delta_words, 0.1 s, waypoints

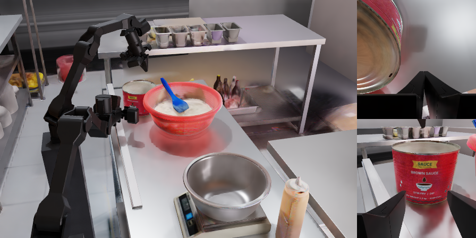R -231 712 1324, 26 15 95, 97 0 -26, 44. L -153 646 1582, 33 94 1, 22 -9 97, 0. Camera 802, 0 50 87, 100 0 0

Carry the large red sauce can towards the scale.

R up 2 away 1 tipaway 0 L right 1 down 9 away 3 tipaway 0
